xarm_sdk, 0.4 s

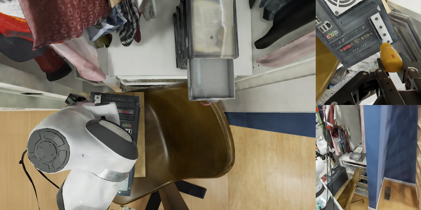R 337 435 31, 21 4 -98, 22 97 9, 26. Camera 372 317 731, 5 -7 -100, 37 -93 8
arm.set_servo_cartesian([336.8, 435.1, 31.0, 174.8, 11.2, 166.3])
arm.set_gripper_position(253)

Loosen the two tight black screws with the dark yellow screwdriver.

arm.set_servo_cartesian([344.3, 462.7, 14.6, 175.2, 12.0, 163.7])
arm.set_gripper_position(0)
